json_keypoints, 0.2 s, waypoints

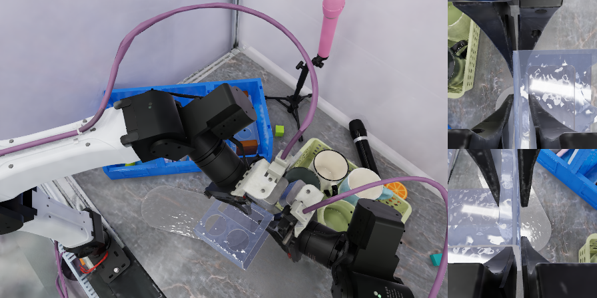R 290 39 224, -18 92 -35, 98 17 -5, 4. L 283 69 260, 14 -78 -62, -98 -19 1, 11. Camera 145 -3 767, 32 33 -89, 73 -69 0
{"right": {"points": [311.3, -71.3, 266.2, 278.2, 37.1, 224.9, 301.8, 41.2, 223.6]}, "left": {"points": [266.1, 161.8, 334.4, 267.4, 65.9, 260.7, 297.8, 71.7, 260.2]}}

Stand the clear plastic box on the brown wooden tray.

{"right": {"points": [312.1, -71.4, 265.5, 280.2, 37.4, 224.8, 299.8, 40.9, 223.7]}, "left": {"points": [266.4, 162.2, 334.2, 257.2, 63.8, 260.9, 309.9, 74.0, 260.2]}}
